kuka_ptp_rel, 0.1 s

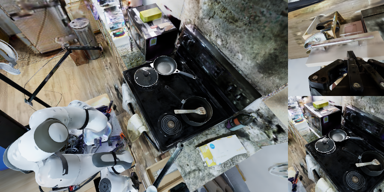R joints -146 29 56 -155 -5 184 -73, 108 -457 -5, 37 -24 -90, 33 94 -12, 0. Camera 178 -382 1045, 21 41 -89, 90 -45 0

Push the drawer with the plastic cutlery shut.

PTP_REL {A1 3.31, A2 1.24, A3 -4.09, A4 1.17, A5 -0.58, A6 0.11, A7 -0.74}
GRIP(0.1)
